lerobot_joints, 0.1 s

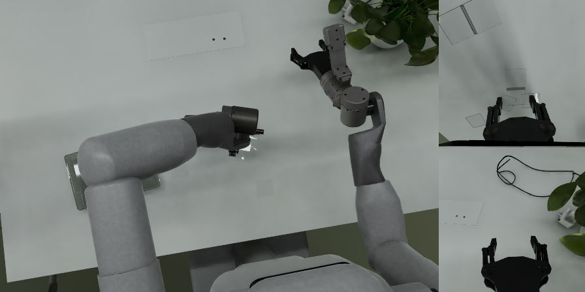R joints 8 7 -2 -86 4 40 8, 574 -217 114, 81 13 -58, 14 -99 -2, 72. L joints -91 3 134 -80 125 -37 31, 370 14 50, 0 0 -100, 95 -30 0, 57. Camera 220 83 1131, 13 -2 -99, -16 -99 0
{"right_j1.pos": 7.8, "right_j2.pos": 7.2, "right_j3.pos": -1.9, "right_j4.pos": -85.9, "right_j5.pos": 4.2, "right_j6.pos": 39.8, "right_j7.pos": 7.9, "right_grip.pos": 100, "left_j1.pos": -90.7, "left_j2.pos": 3.4, "left_j3.pos": 134.2, "left_j4.pos": -79.9, "left_j5.pos": 125.3, "left_j6.pos": -36.6, "left_j7.pos": 30.8, "left_grip.pos": 79}

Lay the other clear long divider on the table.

{"right_j1.pos": 7.8, "right_j2.pos": 7.2, "right_j3.pos": -1.9, "right_j4.pos": -85.9, "right_j5.pos": 4.2, "right_j6.pos": 39.8, "right_j7.pos": 7.9, "right_grip.pos": 100, "left_j1.pos": -87.8, "left_j2.pos": 5.8, "left_j3.pos": 129.7, "left_j4.pos": -79.8, "left_j5.pos": 117.3, "left_j6.pos": -45.4, "left_j7.pos": 24.0, "left_grip.pos": 80}
